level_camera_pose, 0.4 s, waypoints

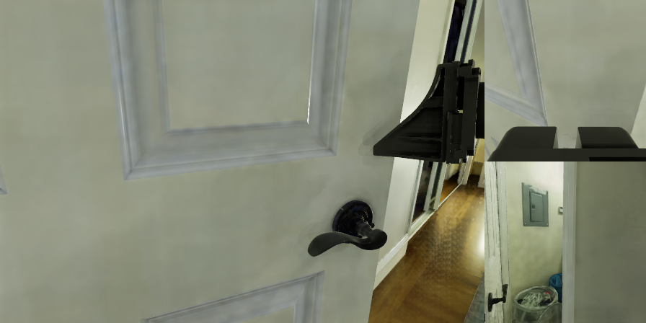R 174 102 366, -78 14 61, 62 5 79, 0. Camera 343, 0 30 95, 100 0 0
R544525342422514561562505579000

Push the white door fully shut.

R541534348422499562562499578000
